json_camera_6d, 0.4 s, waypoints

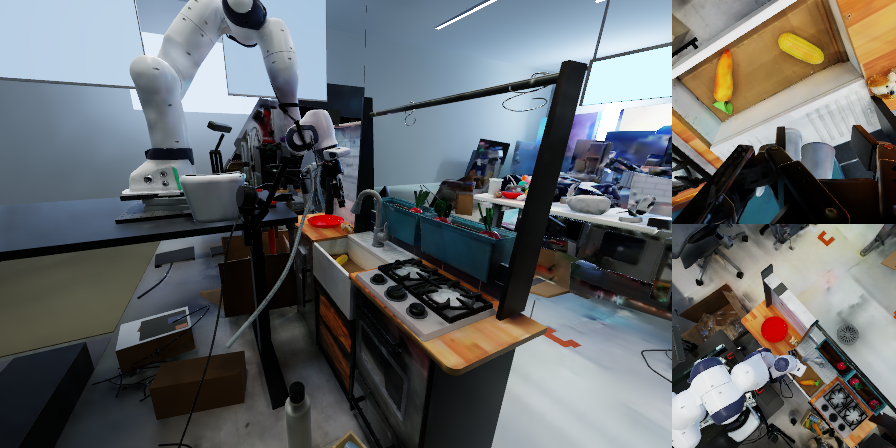R 24 -78 1010, 28 92 27, 6 -29 95, 60. Camera 488, 0 -96 -29
{"arm": {"position": [0.024, -0.078, 1.010], "rotation": [-0.958, 0.250, 0.138, 0.061, -0.294, 0.954], "gripper": 0.060}}

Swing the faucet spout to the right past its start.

{"arm": {"position": [0.075, -0.065, 1.002], "rotation": [-0.962, 0.257, 0.094, 0.014, -0.294, 0.956], "gripper": 0.060}}
